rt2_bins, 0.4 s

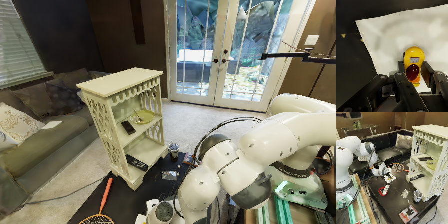R 531 329 19, 36 0 -93, 0 100 0, 27. Camera 255 544 967, 40 -76 -52, -89 -44 -4

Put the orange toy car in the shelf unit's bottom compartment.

0 126 129 158 128 128 128 254
